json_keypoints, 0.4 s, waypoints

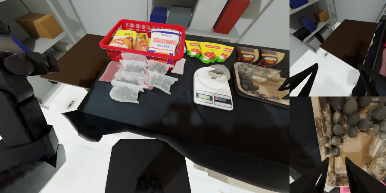R 422 -548 63, 1 0 -100, 96 -30 1, 41. L 497 421 147, 75 38 -54, 34 -92 -18, 99. Base. Camera 217 25 380, 51 0 -86, 1 -100 0
{"right": {"points": [421.6, -548.7, 182.6, 393.2, -539.2, 62.4, 451.6, -557.3, 62.7]}, "left": {"points": [406.9, 375.6, 211.6, 516.9, 366.4, 135.8, 476.7, 476.3, 157.4]}, "base": [0.0, 0.0, 0.000]}

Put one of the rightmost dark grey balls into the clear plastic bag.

{"right": {"points": [417.1, -556.1, 156.9, 390.4, -546.3, 36.5, 447.5, -564.7, 37.3]}, "left": {"points": [407.1, 375.6, 211.6, 517.1, 366.4, 135.8, 476.8, 476.3, 157.4]}}
